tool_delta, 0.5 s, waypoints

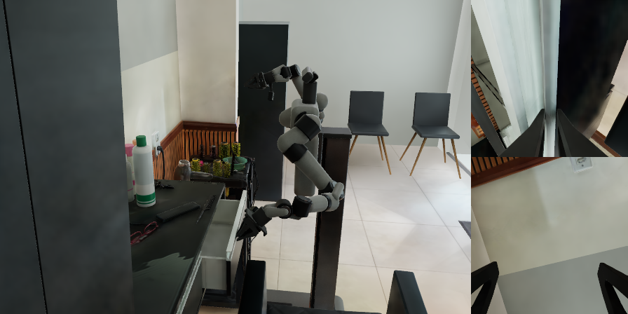R 63 372 2049, -92 36 12, -23 -28 -93, 89. L 9 761 1267, -74 67 -8, 67 73 -10, 11. Camera 891, 0 34 94, 100 0 0

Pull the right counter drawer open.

L494535462502501499491
